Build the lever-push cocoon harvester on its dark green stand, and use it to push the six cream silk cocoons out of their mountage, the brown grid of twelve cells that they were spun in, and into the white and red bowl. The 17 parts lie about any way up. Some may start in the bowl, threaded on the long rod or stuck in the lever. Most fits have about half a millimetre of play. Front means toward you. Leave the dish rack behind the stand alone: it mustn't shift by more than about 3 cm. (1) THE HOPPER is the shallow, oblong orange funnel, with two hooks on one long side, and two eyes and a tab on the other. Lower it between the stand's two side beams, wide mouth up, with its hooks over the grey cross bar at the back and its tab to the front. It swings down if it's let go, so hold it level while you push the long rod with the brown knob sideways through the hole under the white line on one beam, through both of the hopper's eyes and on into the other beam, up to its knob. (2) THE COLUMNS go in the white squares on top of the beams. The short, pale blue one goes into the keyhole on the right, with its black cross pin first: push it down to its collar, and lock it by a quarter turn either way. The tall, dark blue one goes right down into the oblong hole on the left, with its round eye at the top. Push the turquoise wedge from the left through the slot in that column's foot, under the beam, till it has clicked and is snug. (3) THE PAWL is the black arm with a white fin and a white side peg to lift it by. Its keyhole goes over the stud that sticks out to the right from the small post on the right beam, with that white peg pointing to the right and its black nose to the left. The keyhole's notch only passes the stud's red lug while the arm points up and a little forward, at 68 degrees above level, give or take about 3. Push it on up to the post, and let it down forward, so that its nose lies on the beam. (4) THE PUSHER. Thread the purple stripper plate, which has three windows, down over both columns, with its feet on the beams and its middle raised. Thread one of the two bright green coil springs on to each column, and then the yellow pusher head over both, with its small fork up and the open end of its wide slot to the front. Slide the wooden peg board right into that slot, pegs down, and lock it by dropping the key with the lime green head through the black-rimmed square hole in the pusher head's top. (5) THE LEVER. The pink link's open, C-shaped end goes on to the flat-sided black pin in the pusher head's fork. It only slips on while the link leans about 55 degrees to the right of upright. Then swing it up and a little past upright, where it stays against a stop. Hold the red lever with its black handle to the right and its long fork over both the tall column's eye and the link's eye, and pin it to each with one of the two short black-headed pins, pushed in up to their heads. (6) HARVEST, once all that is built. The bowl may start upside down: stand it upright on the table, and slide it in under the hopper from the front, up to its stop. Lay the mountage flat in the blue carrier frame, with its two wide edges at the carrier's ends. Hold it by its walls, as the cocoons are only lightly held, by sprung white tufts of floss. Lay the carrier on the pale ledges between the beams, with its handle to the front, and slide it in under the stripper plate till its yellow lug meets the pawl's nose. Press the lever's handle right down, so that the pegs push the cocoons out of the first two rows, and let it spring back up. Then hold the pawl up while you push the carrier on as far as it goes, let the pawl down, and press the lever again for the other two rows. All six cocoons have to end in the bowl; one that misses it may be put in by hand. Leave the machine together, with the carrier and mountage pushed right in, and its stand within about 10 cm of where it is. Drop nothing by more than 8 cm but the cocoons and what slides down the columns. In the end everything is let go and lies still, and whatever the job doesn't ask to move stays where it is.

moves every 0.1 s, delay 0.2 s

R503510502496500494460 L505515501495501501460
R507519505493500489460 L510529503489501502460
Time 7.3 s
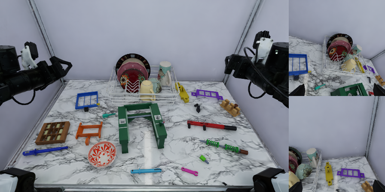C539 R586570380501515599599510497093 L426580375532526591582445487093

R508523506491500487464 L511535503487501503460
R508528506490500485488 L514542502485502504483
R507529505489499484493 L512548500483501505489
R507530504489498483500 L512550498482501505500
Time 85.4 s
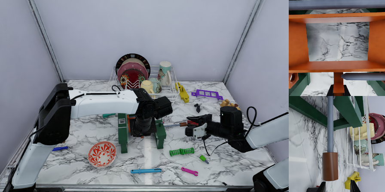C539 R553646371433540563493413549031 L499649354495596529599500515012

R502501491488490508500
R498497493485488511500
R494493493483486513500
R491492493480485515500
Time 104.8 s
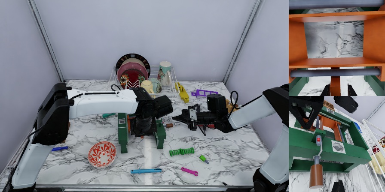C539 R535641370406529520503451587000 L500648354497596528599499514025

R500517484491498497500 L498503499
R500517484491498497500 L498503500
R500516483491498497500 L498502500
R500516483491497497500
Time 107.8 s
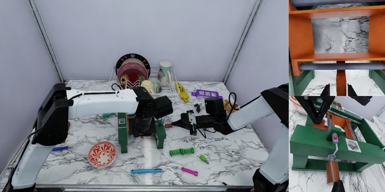C539 R534645365406532513498458591000 L498646352494596527599503513025

R494493504503500502500 L507474497502499496500
R495493505 L506475497501499496500
R495494505 L505477497501499496500
R495494505 L505480498501499496500
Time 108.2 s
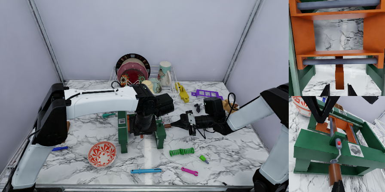C539 R532645364406531511496457590000 L499643352494596528599502513025

R493495505 L506483498501499496500
R493495505 L506484498501499496500
R492495506 L507485499502499495500
R493495507 L507486499502499495500
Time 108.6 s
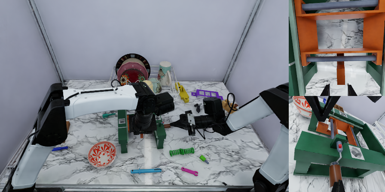C539 R531644363405531510496456590000 L498642351493596527599503513025

R493495508501503500500 L507486499502499495500
R493495509501504500500 L506487499501500496500
R492495510501504500500 L505488500501500496500
R492495510502504500500 L502492500
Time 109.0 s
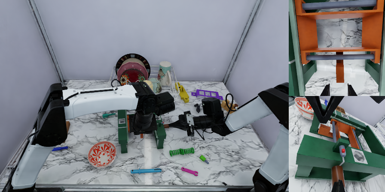C539 R530644362405530509495457590000 L499641351494596528599502514025

R492495510502504500500 L500497500
R492495510503503500500
R493495509503503500500 L500504499
R493495509503503500500 L499505499
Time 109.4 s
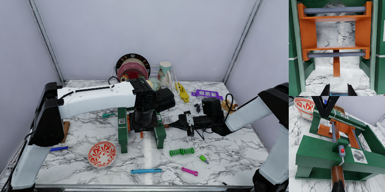C539 R530644362405530509495458591000 L500637351497596529599498514025

R493495509503503500500 L499505500
R492495509503503500500 L499505500
R492495509503503500500 L499505499
R493495509503503500500 L500505499
R493495509503503500500 L500504499
R492495509503503500500 L500504499
R493495509503503500500 L500504499
R493495509503503500500 L499504499
R493495509503503500500 L500504500
R493495509503503500500 L499504500
R493495509503503500500 L499504500
R493495509503503500500 L499504500
R493495509503503500500 L500504500
R493495509503503500500 L500504500
R493495509503503500500 L500503500
R493495509503503500500 L500503500
R492495509503503500500
R493495509503503500500
